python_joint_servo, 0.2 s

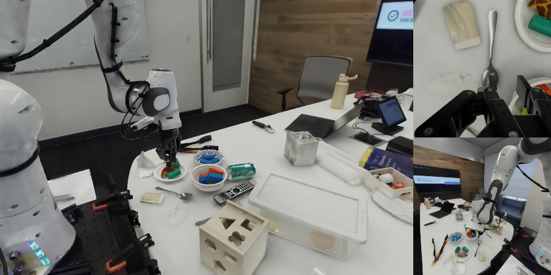R joints 30 24 -1 -141 -2 166 85, 415 225 153, 0 0 -100, 82 57 0, 31. Camera 136 -521 646, 45 77 -45, 86 -51 -1
arm.servo_j([0.516, 0.419, -0.017, -2.467, -0.032, 2.889, 1.480])
arm.gripper.move(0.031)

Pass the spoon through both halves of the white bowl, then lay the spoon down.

arm.servo_j([0.514, 0.411, -0.013, -2.470, -0.031, 2.867, 1.476])
arm.gripper.move(0.030)
